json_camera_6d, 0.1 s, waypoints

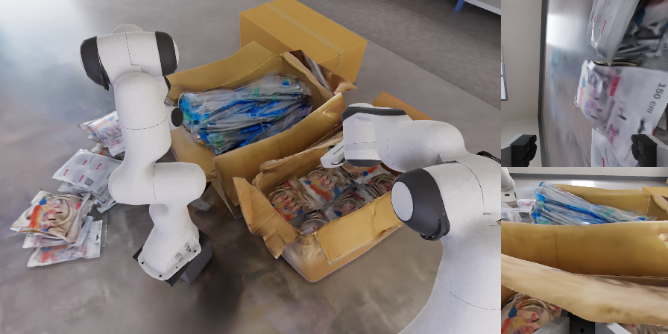R 290 -65 1159, -51 -1 86, 73 -53 42, 0. L -486 -183 1337, -79 -2 61, 42 71 56, 78. Camera 1257, 0 -62 -78
{"right": {"position": [0.290, -0.065, 1.159], "rotation": [-0.454, -0.845, -0.281, 0.732, -0.534, 0.423], "gripper": 0.000}, "left": {"position": [-0.486, -0.183, 1.337], "rotation": [0.443, -0.703, 0.557, 0.421, 0.711, 0.563], "gripper": 0.078}}

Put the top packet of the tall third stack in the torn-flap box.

{"right": {"position": [0.270, -0.107, 1.154], "rotation": [-0.461, -0.847, -0.265, 0.735, -0.532, 0.421], "gripper": 0.000}, "left": {"position": [-0.487, -0.183, 1.337], "rotation": [0.437, -0.700, 0.565, 0.426, 0.714, 0.556], "gripper": 0.078}}
